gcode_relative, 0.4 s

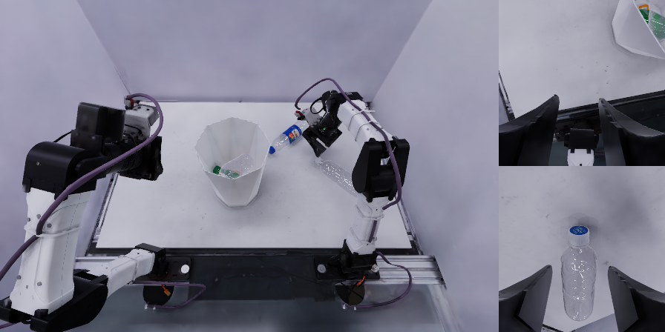R 413 -269 109, 13 13 -98, 71 -70 1, 63. L 198 257 342, 62 -12 -78, -21 -98 -2, 47. Camera -111 9 854, 51 0 -86, 0 -100 0

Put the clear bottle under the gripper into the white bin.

T1 G91 G1 X-0.4 Y0.4 Z-0.7 A0.0 B0.3 C0.1 S63.9
T2 G91 G1 X-0.4 Y0.2 Z0.3 A0.0 B-0.1 C0.1 S47.3
